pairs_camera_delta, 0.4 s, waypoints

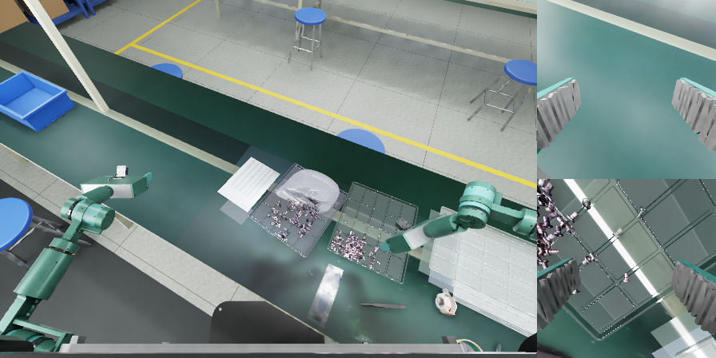R 406 199 819, -9 38 92, 91 -33 23, 80. L -459 -8 891, 2 -27 96, 100 -1 -2, 80. Base. Camera 843, 0 -56 -83

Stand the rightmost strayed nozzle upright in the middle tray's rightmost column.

R: position x=-3 y=+5 z=+12 rotation rx=+0.4 ry=-1.6 rz=-1.8 grip=-61 | L: position x=+0 y=+0 z=+0 | base forward=+0 left=+0 turn_left=+0.0
